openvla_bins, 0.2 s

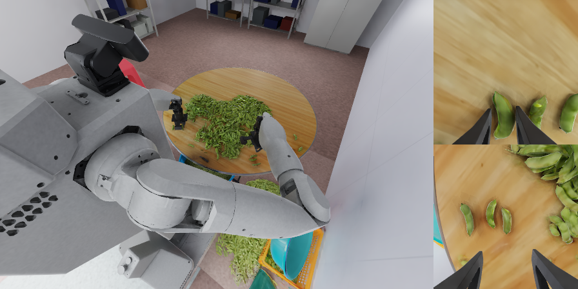R 228 16 990, -2 60 80, -21 -78 59, 50. L -246 -127 1201, -1 59 81, -100 3 -3, 24. Camera 906, 0 -59 -80

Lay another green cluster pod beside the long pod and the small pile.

128 128 128 128 128 128 142 128 121 120 128 128 128 69
